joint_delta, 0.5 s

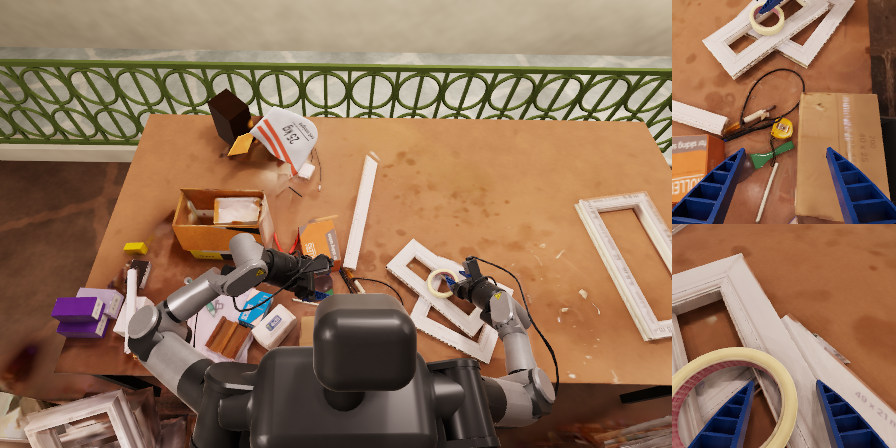R joints -8 -47 3 -68 90 -37 32, 452 -419 62, 70 26 -67, 34 -94 -1, 51. L joints -45 58 -31 -120 -91 -70 -63, 333 33 294, 6 -67 -74, -100 -9 0, 65. Camera -98 21 1346, 52 -2 -86, -2 -100 1

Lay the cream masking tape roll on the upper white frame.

R551457485410512498566515 L500500500500500500500501
